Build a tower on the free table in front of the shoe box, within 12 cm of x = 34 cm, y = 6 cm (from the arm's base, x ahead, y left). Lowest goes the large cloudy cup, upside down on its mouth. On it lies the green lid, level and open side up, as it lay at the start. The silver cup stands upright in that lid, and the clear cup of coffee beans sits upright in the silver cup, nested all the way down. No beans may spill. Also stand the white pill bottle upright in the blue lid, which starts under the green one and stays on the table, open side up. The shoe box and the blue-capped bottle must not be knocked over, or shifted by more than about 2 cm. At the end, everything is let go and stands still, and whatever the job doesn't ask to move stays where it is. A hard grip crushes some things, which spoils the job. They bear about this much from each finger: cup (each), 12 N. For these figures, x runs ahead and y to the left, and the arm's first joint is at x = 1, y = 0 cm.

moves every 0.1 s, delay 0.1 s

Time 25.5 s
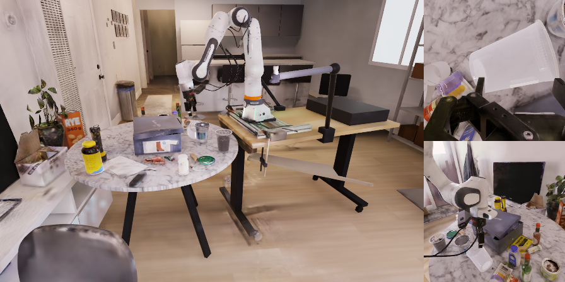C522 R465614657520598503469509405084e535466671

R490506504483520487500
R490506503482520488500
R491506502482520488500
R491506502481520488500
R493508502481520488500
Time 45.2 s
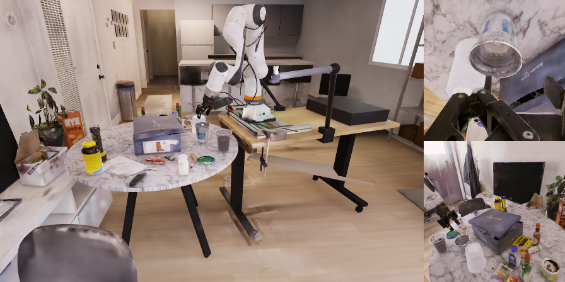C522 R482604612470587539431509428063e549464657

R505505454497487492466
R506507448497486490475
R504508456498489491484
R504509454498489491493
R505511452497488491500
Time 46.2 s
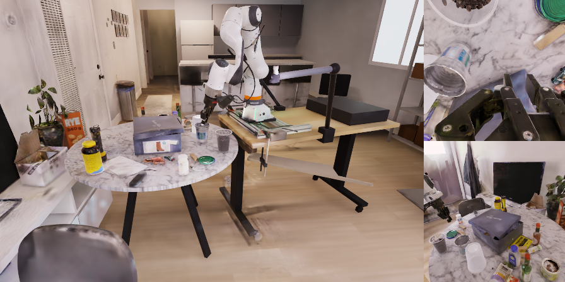C522 R485604584474594522458510410024e541467652

R507527447496485488500
R507532447496484488500
R506534451497485488500
R506540454497484488500
R505544456497484489500
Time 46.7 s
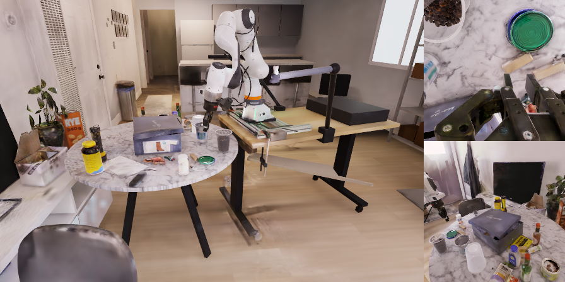C522 R488610567482598512478508403024e531473648

R504547458497484489500
R502550463497485490500
R500550468498486492500
R499548474498488493500
R498544479499490495500
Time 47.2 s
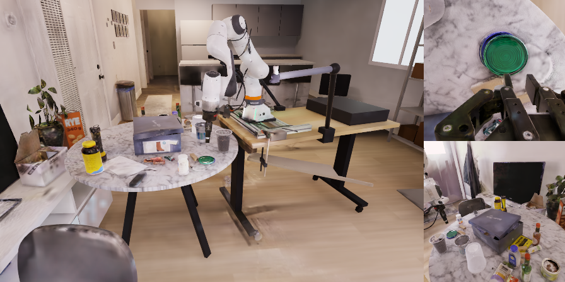C522 R490622555493600503497503400024e519483643

R498538483500491496500
R497533486500493498500
R497529488501494499500
R497527491501495499500
R498526492501495499500
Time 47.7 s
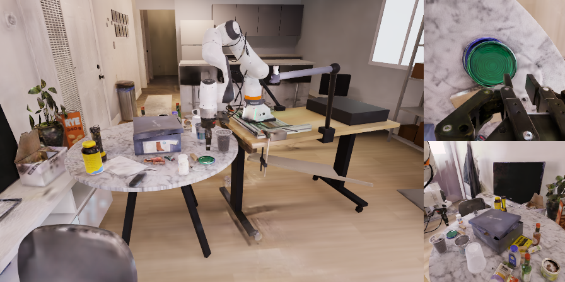C522 R490629550499600500506500400024e512491640

R497526493501496499500
R497526494501496500500
R497526495502496500500
R498523497502497500500
R498521498502498501500
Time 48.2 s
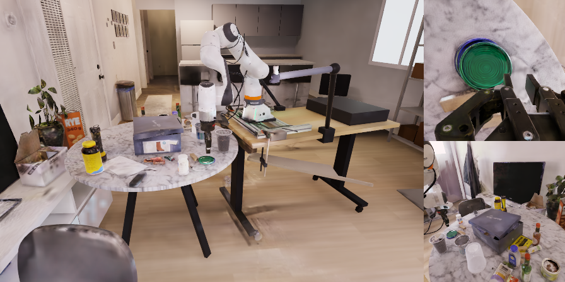C522 R490632548501600498510498401024e510494639

R498518499503499501500
R497517500503499501500
R497517500503499501500
R497517501503499501500
R498515501503499501500
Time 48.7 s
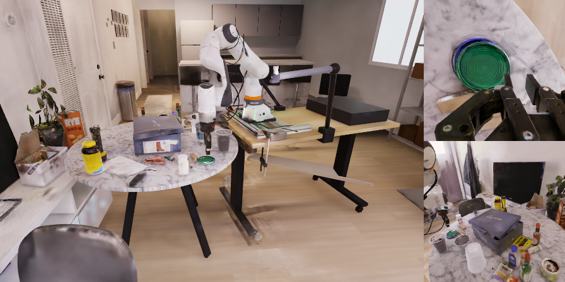C522 R490634547501600498511498401024e509495639

R499511501
R499505500
hold
R499497502
R500497502
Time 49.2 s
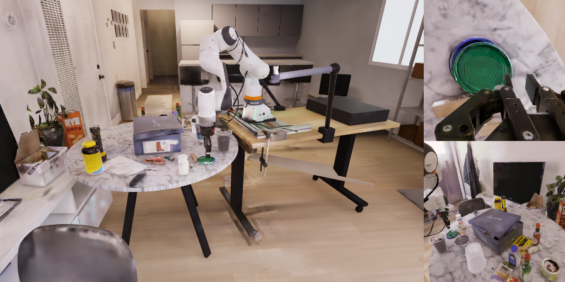C522 R490638547501600500512500401024e508498636

R501497502
R501497502
R502497502
R501497502
R501497502
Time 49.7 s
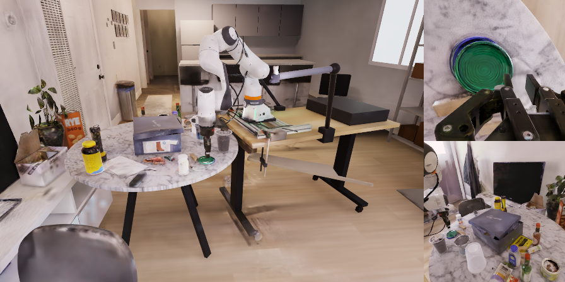C522 R489638547501600500512500401024e508498636

R501497502
R502498502
R502498502
R503499502
R502500502
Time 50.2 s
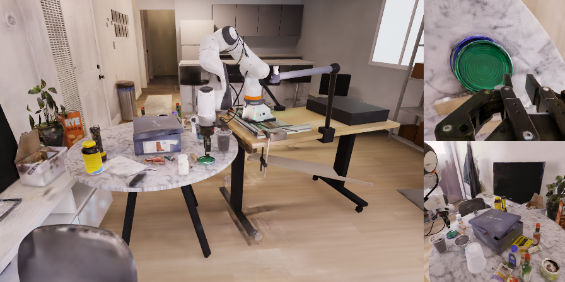C522 R489637547500600500511500401024e509498636

R502500501
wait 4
R499507499
R498514499
R498521499
R497525498
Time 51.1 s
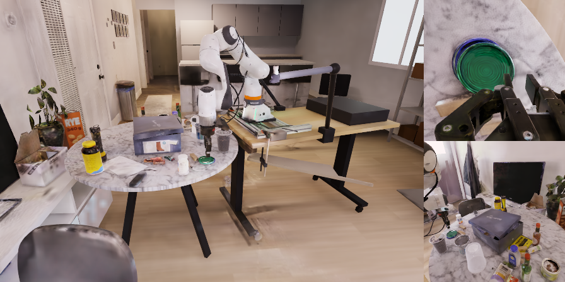C522 R490638548500600501511501401024e509498636

R497527497
R497524493
R496522491
R495520490
R495519489
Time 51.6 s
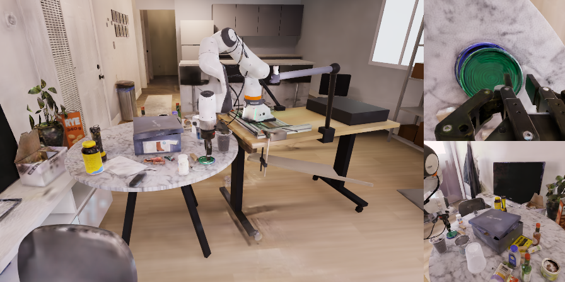C522 R491643550500600502511502401024e508500635

R495520490
R495518490
R495516490
R495513490
R495511490
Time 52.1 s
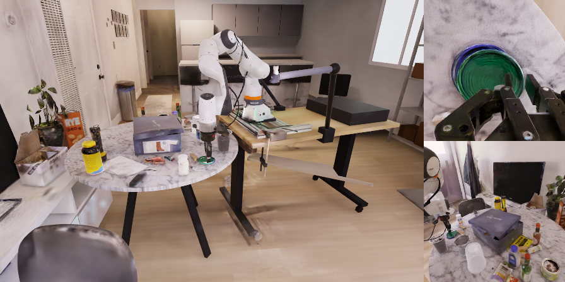C522 R491646550501600502511502401024e507502634

R495510490
R496510491
R497510493
R498508495
R499505497
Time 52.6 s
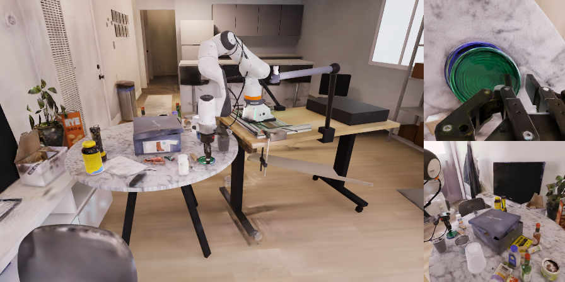C522 R490648548500600501511501401024e507504633

R499501498
hold
hold
hold
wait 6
R501500502500500500476
